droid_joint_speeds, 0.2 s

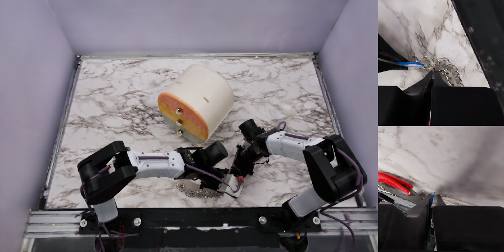R joints 26 90 38 -31 -26 52, 159 -112 17, -9 45 -89, -43 -82 -38, 4. L joints -66 100 55 -10 29 44, 109 -76 39, -23 -64 -73, -89 45 -11, 3. Camera -164 38 965, 49 0 -87, -1 -100 0

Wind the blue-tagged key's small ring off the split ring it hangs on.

[0.01, -0.01, 0.00, 0.00, 0.00, 0.01, 0.99, 0.00, -0.01, 0.00, -0.01, 0.00, 0.00, 1.00]
